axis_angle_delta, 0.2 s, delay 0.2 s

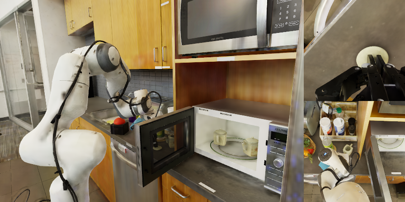R 593 142 26, 13 -20 -97, 85 53 0, 9. Camera -231 -559 504, 74 65 -19, 65 -76 -4

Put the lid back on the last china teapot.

position: 0.0 -0.1 5.3; rotation: -0.93 0.21 -0.32 0.1; gripper: 0.0
